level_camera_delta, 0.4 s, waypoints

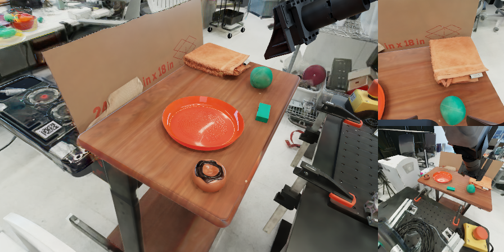R 234 225 572, -57 60 56, 68 -3 73, 74. Camera 351, 4 64 76, 100 -7 0

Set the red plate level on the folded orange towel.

R437523387515448477446
